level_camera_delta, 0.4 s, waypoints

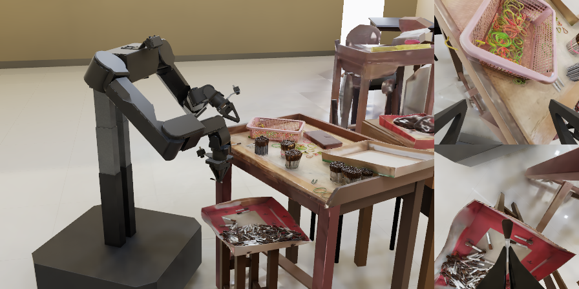R 8 790 1770, -2 100 2, 60 0 80, 2. L 85 630 2046, 72 63 -30, -5 -37 -93, 99. Camera 695, 0 34 94, 100 0 0

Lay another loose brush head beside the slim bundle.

R503446522498554498498 L500500500500500500499
